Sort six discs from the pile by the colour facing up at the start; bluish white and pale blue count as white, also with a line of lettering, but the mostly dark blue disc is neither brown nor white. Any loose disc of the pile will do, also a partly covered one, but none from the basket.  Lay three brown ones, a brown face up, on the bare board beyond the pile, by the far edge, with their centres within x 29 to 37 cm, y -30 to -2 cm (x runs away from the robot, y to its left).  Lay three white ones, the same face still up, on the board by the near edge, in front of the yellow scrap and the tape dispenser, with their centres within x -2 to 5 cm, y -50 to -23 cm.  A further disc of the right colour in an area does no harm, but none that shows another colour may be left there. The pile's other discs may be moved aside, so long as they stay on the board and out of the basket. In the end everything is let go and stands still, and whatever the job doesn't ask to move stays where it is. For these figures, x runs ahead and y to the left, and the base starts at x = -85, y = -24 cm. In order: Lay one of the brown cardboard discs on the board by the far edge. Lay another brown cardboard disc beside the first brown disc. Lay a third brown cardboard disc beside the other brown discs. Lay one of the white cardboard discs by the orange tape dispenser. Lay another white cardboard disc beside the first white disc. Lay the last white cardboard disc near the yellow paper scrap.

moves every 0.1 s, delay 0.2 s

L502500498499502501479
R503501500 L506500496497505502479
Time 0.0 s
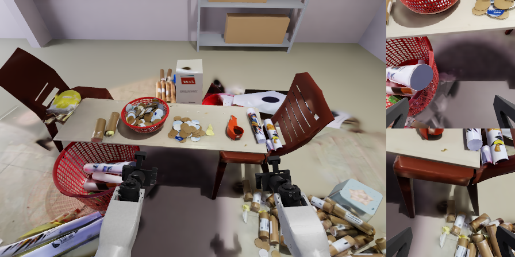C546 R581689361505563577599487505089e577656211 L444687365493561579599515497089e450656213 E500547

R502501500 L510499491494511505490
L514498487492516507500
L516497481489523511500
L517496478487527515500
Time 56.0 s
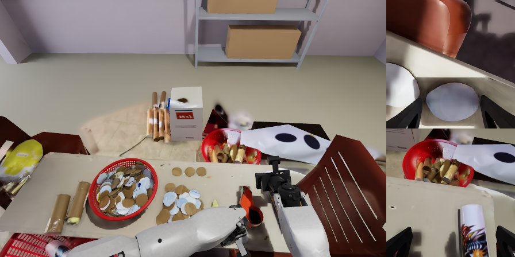C547 R584687357506563577599487503089e577655207 L538720303501600500406501466061e441641259 E500547

L501494500
L501488500
L496477506500502500500
L490469513500504501500
L475475537501513501500
L460487555501521502500
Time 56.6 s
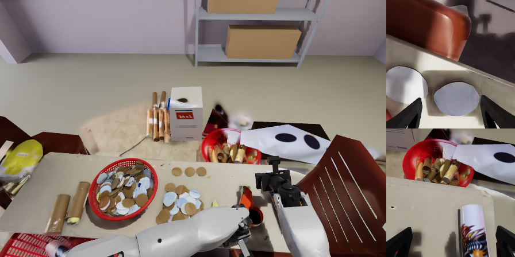C547 R584687357506563577599487503089e577655207 L540715301502600498405501469061e440639261 E500547

L449495565501523503500
L448496567502523504500
L454496560501522503500
L459496554501521503500
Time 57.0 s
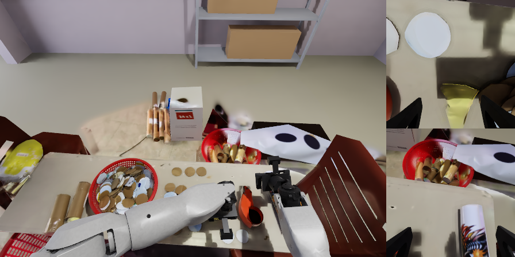C547 R584687357506563577599487503089e577655207 L527709320501600498400501500061e434631271 E500547

L463496548501518503500
L466496544501516503500e492468529
L471501536501512502500e494468527
L472503534501512502500e497471525
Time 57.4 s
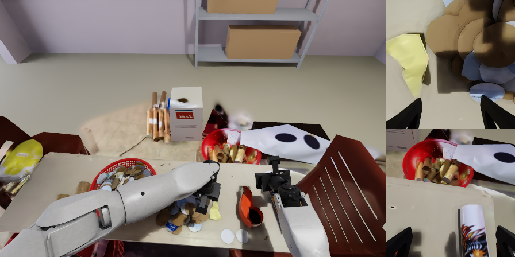C547 R584687357506563577599487503089e577655207 L514708339498600498404499529061e431621281 E500547

L479505526502505502500
L489511513
L497514500
L498513494e503496504
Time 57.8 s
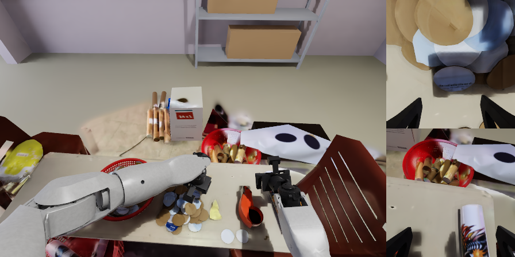C547 R584687357506563577599487503089e577655207 L505711350496600500409497540061e430613288 E500547

L501507496e502494506
L500498505
L501493510
L500495507
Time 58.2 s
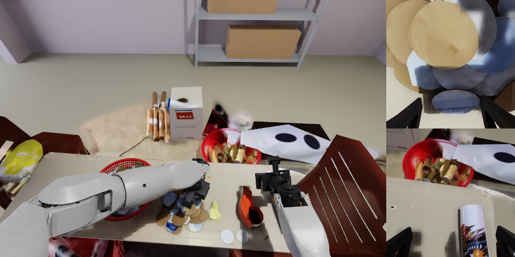C547 R584687357506563577599487503089e577655207 L504717346495600498409496542061e430613288 E500547

L499499502
hold
hold
L499505500501500499500
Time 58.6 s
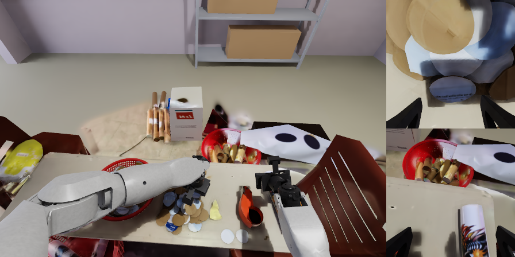C547 R584687357506563577599487503089e577655207 L505715348495600499409496541061e430612289 E500547

L498511499502500499500
L496513499
L496512498
L498509498
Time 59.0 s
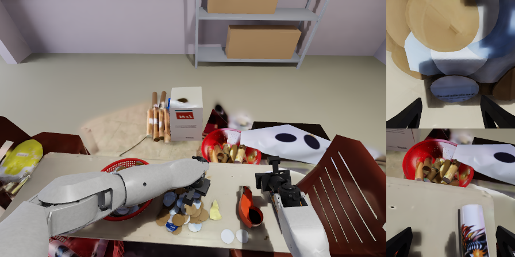C547 R584687357506563577599487503089e577655207 L505717348497600501409497541061e430613288 E500547

L501506499
L501503500
hold
hold
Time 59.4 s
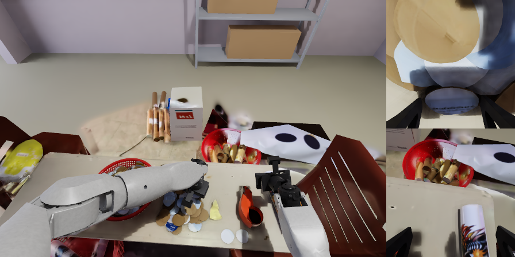C547 R584687357506563577599487503089e577655207 L504720348497600501409497540061e431614288 E500547

hold
L500501499500500500477
L500501499500500500477
L501501499500500499489
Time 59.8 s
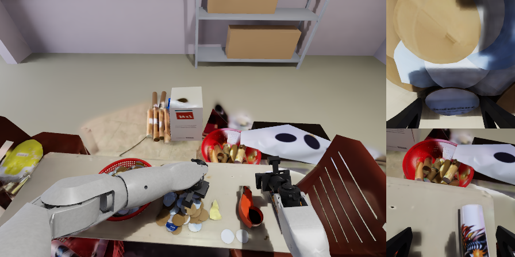C547 R584687357506563577599487503089e577655207 L504720348497600501409497540056e431614288 E500547

L501500499500500499494
L501500499500500500494
L500501499500500500494
L500498500500500500504
L501495500
L500487501
L501480503
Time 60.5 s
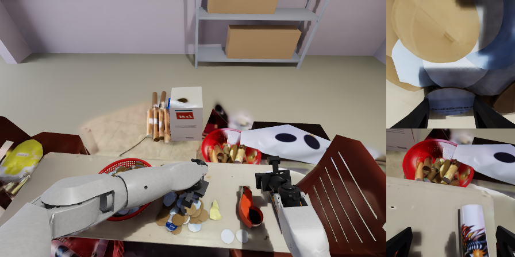C547 R584687357506563577599487503089e577655207 L505720348497600501409497541045e431614288 E500547

L499485504
L495492507
L494497505
L496498502
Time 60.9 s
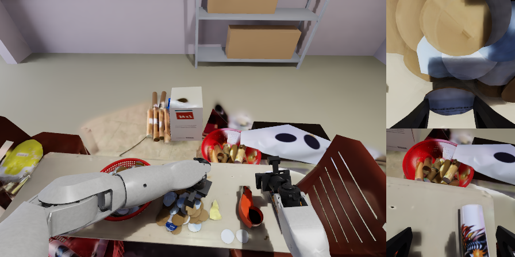C547 R584687357506563577599487503089e577655207 L507715347498600501409498541045e430613288 E500547

L496498502
L496498502
L497499501
L498499501
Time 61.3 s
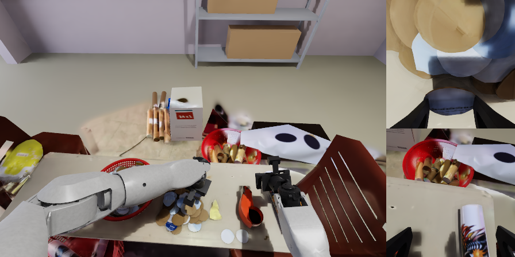C547 R584687357506563577599487503089e577655207 L506715348497600501409497541045e430613288 E500547

hold
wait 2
L501496497
L503493493
L508488483
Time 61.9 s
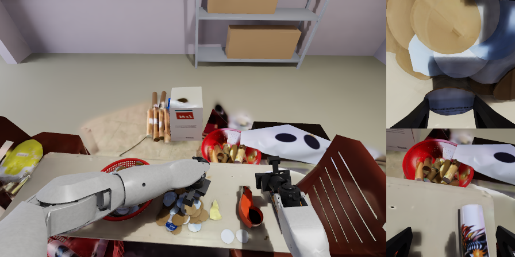C547 R584687357506563577599487503089e577655207 L505715347497600501409497541045e429612288 E500547

L511484474
L516487464502486498500
L517493457504473498500
L518503447503469498500
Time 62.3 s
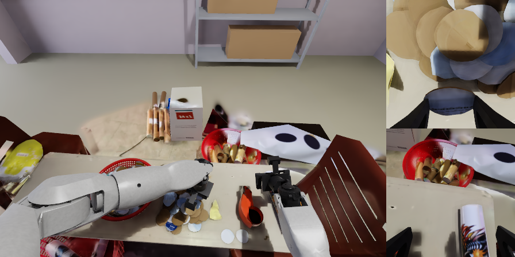C547 R584687357506563577599487503089e577655207 L508709341496600502407496537045e426613286 E500547

L519507442503470499500
L519507445503471499500
L519505450503473499500
L518503459503476499500
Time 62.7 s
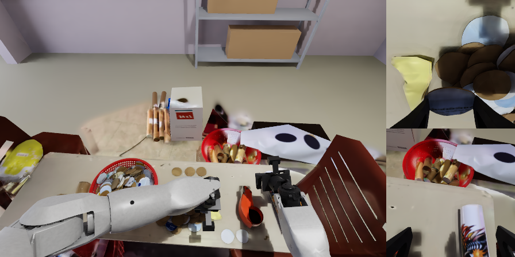C547 R584687357506563577599487503089e577655207 L515708323495600508400496493045e423621277 E500547

L517502464503479499500e508523475
L515505471503483499500e508520478
L515509474502486498500
L510517482501493499500
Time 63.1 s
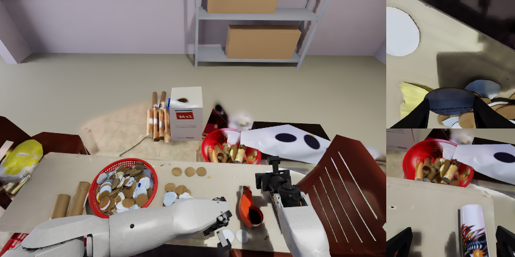C547 R584687357506563577599487503089e577655207 L520709308492599512410498456045e424630267 E500547

L506522490
L503522496
L502518498
L503511499
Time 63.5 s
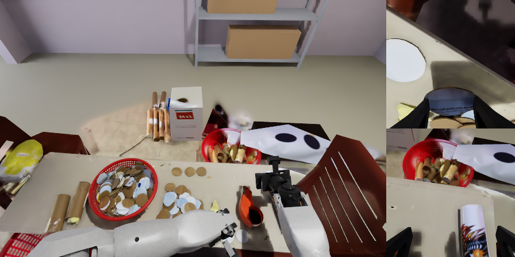C547 R584687357506563577599487503089e577655207 L521715304492599512413499450045e426634263 E500547

L504507498
L505503499500500499514
L504502499500500499510
L503501498500501500505
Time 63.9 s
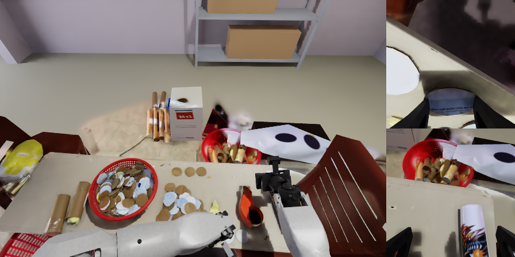C547 R584687357506563577599487503089e577655207 L521720304492599511414499450047e427635262 E500547

L503500498
L504500500
L504500500
L503500499
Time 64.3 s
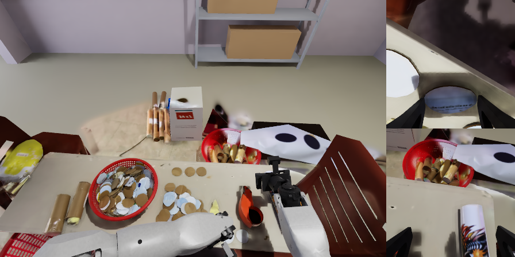C547 R584687357506563577599487503089e577655207 L521720303492599511413499450055e428635262 E500547

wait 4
L500495500
L500490500
L497478501
L494468502
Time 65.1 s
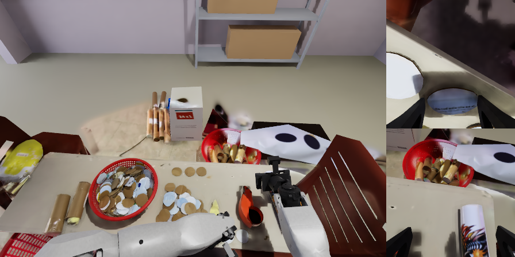C547 R584687357506563577599487503089e577655207 L523719303492599511413499451055e428635262 E500547

L477462501
L460460502
L446468500
L442477500
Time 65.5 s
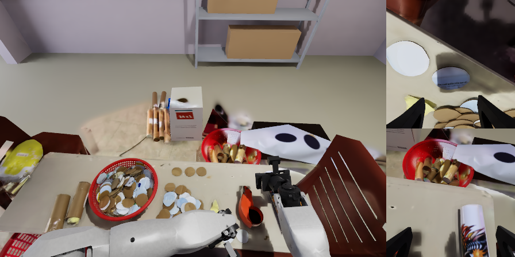C547 R584687357506563577599487503089e577655207 L520706301494599512412500453055e422631263 E500547

L449484498
L458487498
L473491498
L484493499
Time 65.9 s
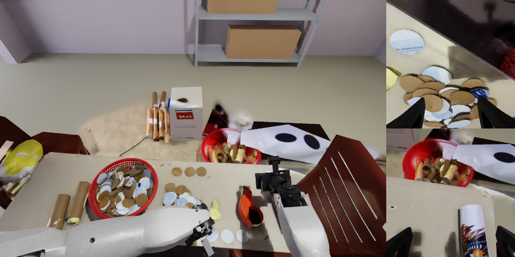C547 R584687357506563577599487503089e577655207 L501697301492599512413499451055e405624260 E500547

L493496500
L497498501
L499499501
hold
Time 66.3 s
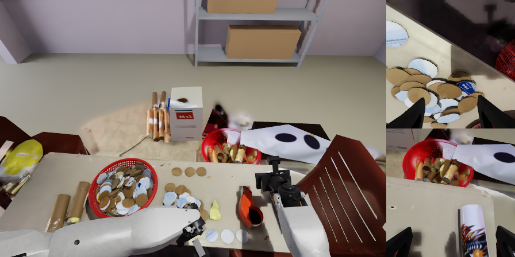C547 R584687357506563577599487503089e577655207 L496695300492599512413498451055e400621258 E500547

hold
L499499501
hold
hold
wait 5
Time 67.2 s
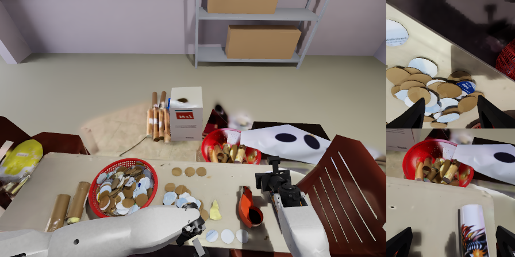C547 R584687357506563577599487503089e577655207 L495695301492599512413499451055e399621258 E500547

hold
hold
hold
hold
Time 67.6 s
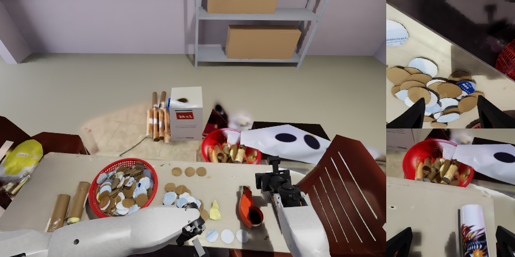C547 R584687357506563577599487503089e577655207 L495695301492599512413499451055e399621258 E500547

hold
hold
hold
hold
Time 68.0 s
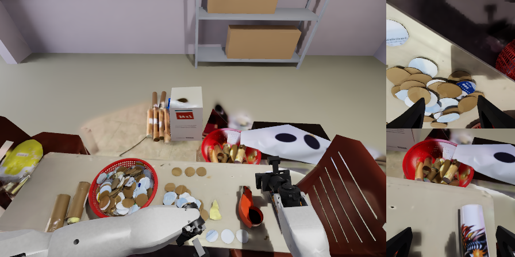C547 R584687357506563577599487503089e577655207 L495695301492599512413499451055e399621258 E500547

hold
hold
hold
hold
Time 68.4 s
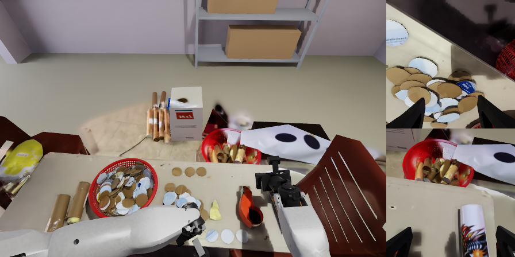C547 R584687357506563577599487503089e577655207 L495695301492599512413499451055e399621258 E500547

done
